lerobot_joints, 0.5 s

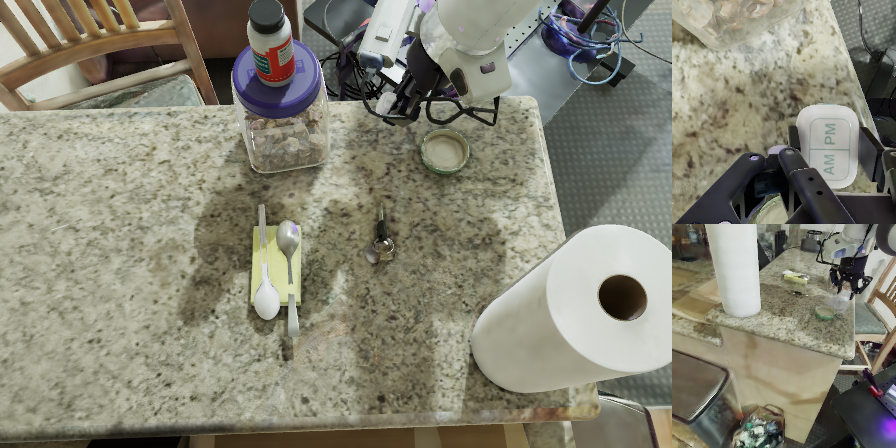R joints 10 -18 18 -147 -16 128 -77, 397 144 57, 14 -28 -95, -92 -39 -2, 44. Camera 792 382 733, -26 -25 -93, -67 74 0
{"j1.pos": 10.0, "j2.pos": -17.9, "j3.pos": 18.1, "j4.pos": -147.0, "j5.pos": -15.8, "j6.pos": 128.5, "j7.pos": -76.6, "grip.pos": 51}

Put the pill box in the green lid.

{"j1.pos": 13.1, "j2.pos": -13.9, "j3.pos": 23.2, "j4.pos": -138.8, "j5.pos": -12.8, "j6.pos": 121.1, "j7.pos": -70.7, "grip.pos": 4}
